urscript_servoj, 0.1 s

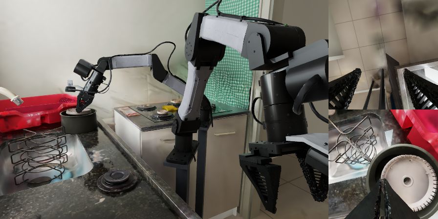R joints 30 147 144 -55 -6 -3, 521 126 107, 39 35 -85, 58 -81 -7, 7. L joints 126 115 101 -57 0 -1, -274 573 137, -19 26 -95, 80 60 0, 94. Camera -186 922 348, 33 -91 -23, -94 -34 0
servoj([0.5272, 2.5650, 2.5048, -0.9661, -0.1025, -0.0451]) # right
rq_move(235) # right
servoj([2.1978, 2.0056, 1.7703, -0.9999, -0.0010, -0.0163]) # left
rq_move(1) # left

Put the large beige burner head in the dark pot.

servoj([0.4806, 2.5989, 2.4254, -0.8978, -0.2500, -0.0953]) # right
rq_move(255) # right
rq_move(0) # left
